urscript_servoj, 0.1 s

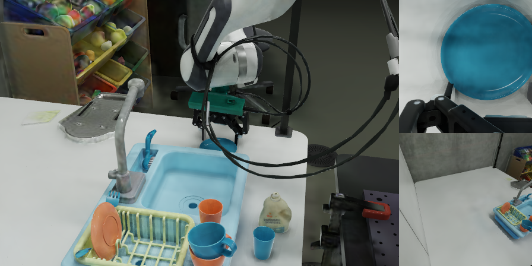R joints -30 66 -16 -85 28 147 37, 482 -474 0, 1 -2 -100, 100 -10 1, 88. Camera 322 537 640, 18 -84 -51, -98 -21 0
servoj([-0.5154, 1.1499, -0.2865, -1.4838, 0.4825, 2.5742, 0.6408])
rq_move(1)

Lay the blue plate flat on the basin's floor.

servoj([-0.5073, 1.1417, -0.2911, -1.4981, 0.4822, 2.5600, 0.6588])
rq_move(0)
